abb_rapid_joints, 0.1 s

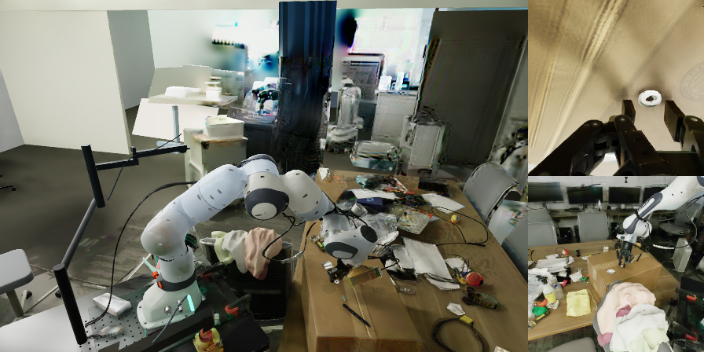R joints -44 48 24 -101 9 139 -116, 601 -163 271, 4 40 -92, -99 11 0, 34. Camera -205 -900 1215, 48 78 -41, 85 -52 0
MoveAbsJ [-43.5,48.2,23.5,-101.3,8.6,139.4,-116.3], vmax, fine, tool0;
g_MoveTo 34.0;

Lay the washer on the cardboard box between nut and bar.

MoveAbsJ [-44.5,45.4,24.2,-102.3,9.1,137.4,-116.3], vmax, fine, tool0;
g_MoveTo 37.9;
